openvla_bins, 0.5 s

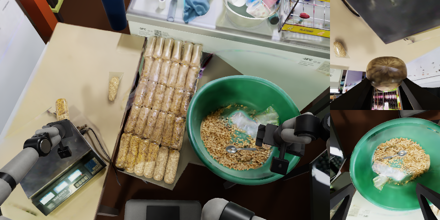R 354 118 838, 9 42 90, -95 -24 21, 89. L -420 63 1071, -14 -21 97, -97 24 -9, 32. Camera 1216, -2 -40 -92

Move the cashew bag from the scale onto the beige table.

128 128 128 128 128 128 253 142 96 157 126 119 107 50
